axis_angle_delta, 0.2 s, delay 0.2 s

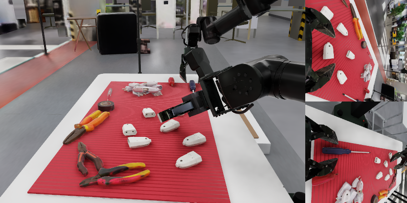R 381 -409 27, 1 70 -72, 100 -2 0, 49. L 486 9 50, 60 -58 -54, -70 -72 0, 86. Camera 483 787 395, 6 -93 -36, -100 -6 0

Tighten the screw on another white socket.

right position: -0.1 0.0 -1.0; rotation: -1.00 0.02 -0.02 4.2; gripper: 4.6
left position: 0.0 0.0 0.0; rotation: 0.12 0.78 -0.61 0.1; gripper: 8.6
